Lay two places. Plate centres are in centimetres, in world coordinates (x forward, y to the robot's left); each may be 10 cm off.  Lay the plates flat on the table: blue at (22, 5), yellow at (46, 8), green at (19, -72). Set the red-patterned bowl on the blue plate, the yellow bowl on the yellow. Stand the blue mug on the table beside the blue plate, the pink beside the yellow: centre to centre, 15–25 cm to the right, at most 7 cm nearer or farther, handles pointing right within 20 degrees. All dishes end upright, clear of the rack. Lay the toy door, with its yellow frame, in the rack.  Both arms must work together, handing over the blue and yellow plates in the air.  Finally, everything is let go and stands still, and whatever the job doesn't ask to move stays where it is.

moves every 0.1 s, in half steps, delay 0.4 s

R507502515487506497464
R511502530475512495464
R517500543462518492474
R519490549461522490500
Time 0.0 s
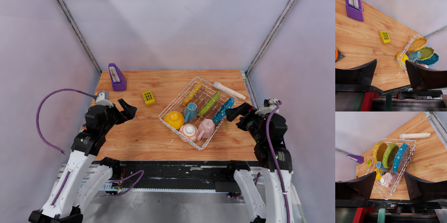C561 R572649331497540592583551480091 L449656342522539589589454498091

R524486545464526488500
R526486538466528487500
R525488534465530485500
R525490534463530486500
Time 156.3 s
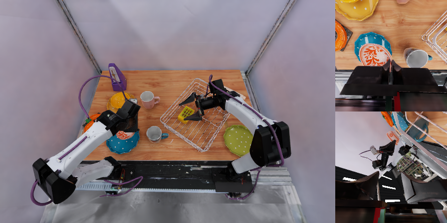C561 R515654340408537487535563430073 L454682329499588548600503497005

L457538479490498529496
L459540479489498527496
L464534481490498526496
L466528481492498522496
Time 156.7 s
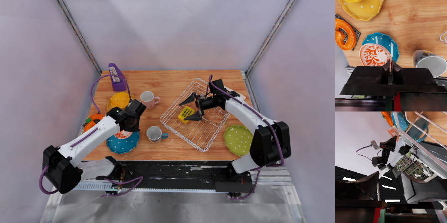C561 R515654340408537487535563430073 L450688331485589544598519495005

L466526481492498522496
L465528479492498522496
L465528479491498523496
L465524479492498522496
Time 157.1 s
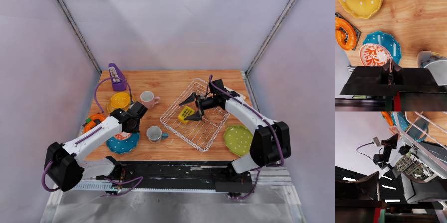C561 R515654340408537487535563430073 L448692330481589542597524494005

L468516480491498520496
L468510480492498519496
L467508478492498519496
L467508478492498519496
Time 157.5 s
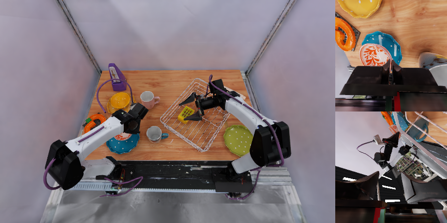C561 R515654340408537487535563430073 L448695330479589541597525494005

L467508478492498519496
L468508477491498518496
L474506478491498515496
L482504481493500511496
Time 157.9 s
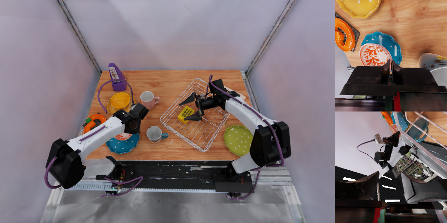C561 R515654340408537487535563430073 L448696331479588542596526494005

L490502488497500505496
L495500494
hold
hold
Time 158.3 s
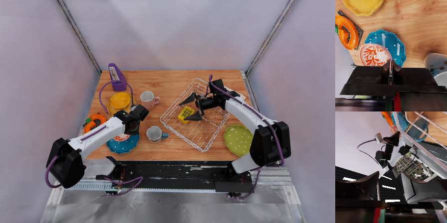C561 R515654340408537487535563430073 L444697329472588539594533494005

hold
L503498503
hold
hold
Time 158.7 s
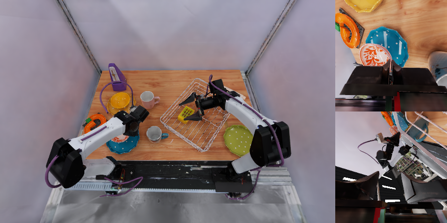C561 R515654340408537487535563430073 L443697328471588538594535493005

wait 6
L503510500
L502518499499500498496
L499526498
L499528498497500497496
L502526499
L503524500
L503524500
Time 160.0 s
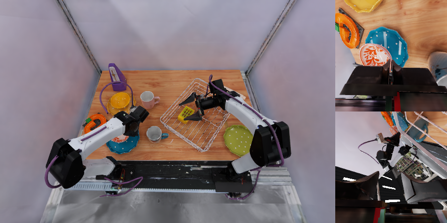C561 R515654340408537487535563430073 L443698327471588539594534493005

L503524500
L503522500
L503516500
L503512500
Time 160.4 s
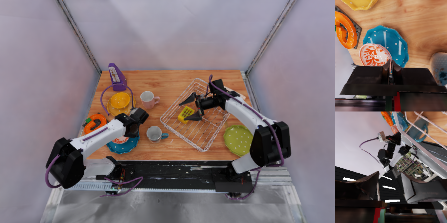C561 R515654340408537487535563430073 L443701327471587539594534493005

L502512499495500497496
L500512497495500497496
L500512497493500498496
L502510496493502498496
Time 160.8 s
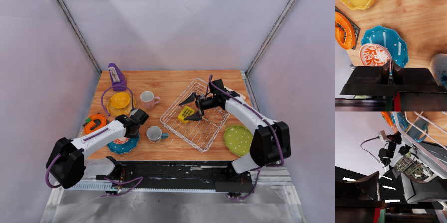C561 R515654340408537487535563430073 L443702327472587540594533494005

L503506497
hold
hold
L503502497
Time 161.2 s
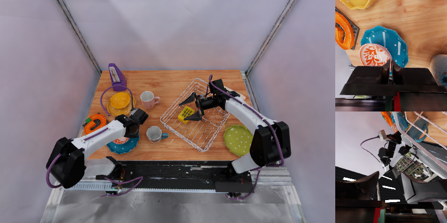C561 R515654340408537487535563430073 L443703327472588539594533494005

L503502497
L503502497
L503502497
hold
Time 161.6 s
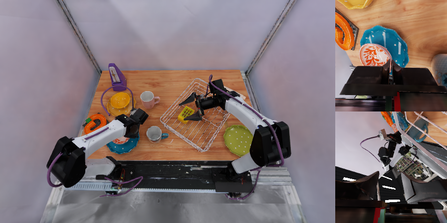C561 R515654340408537487535563430073 L443704327472588538594533492005

hold
L502502499500498500521
L502502499500498500520
L500500500500500500518
hold
L497496503
L497496503
L497496503
L497496503
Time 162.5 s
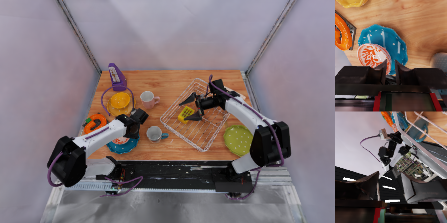C561 R515654340408537487535563430073 L444704327474589537595531491024

L497496503
L504476502
L510454502
L514428501
L515410503
L509396495
L498388488
L493418485497500505500
L490452482495500507500
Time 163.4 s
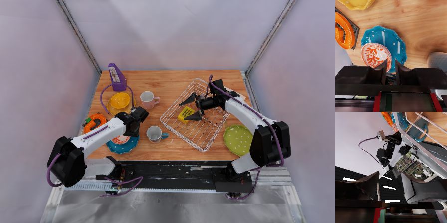C561 R515654340408537487535563430073 L446697329474589538595530493024

L488486479494500508500
L492494484495502507500
L496494493
L498492494
